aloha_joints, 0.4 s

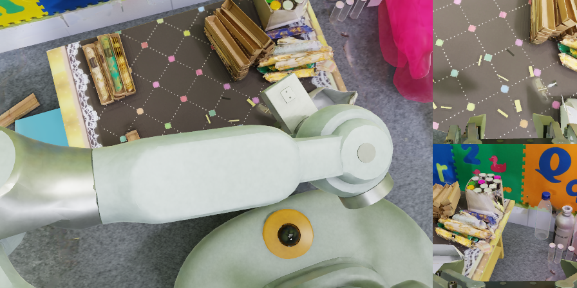R joints -119 75 71 136 20 -32 -36, 304 -328 212, 79 21 -57, 26 -97 -1, 102. L joints -13 -70 74 -117 -142 -27 -86, 365 -7 141, 36 4 -93, 24 -97 5, 52. Camera 208 136 844, 23 -8 -97, -35 -94 0
[-0.219, -1.221, 1.286, -2.040, -2.474, -0.471, -1.504, 0.52, -2.076, 1.304, 1.234, 2.371, 0.353, -0.565, -0.622, 1.00]

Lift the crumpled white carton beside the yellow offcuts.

[-0.235, -1.404, 1.311, -1.919, -2.544, -0.656, -1.519, 0.41, -2.076, 1.304, 1.234, 2.371, 0.353, -0.565, -0.622, 1.00]
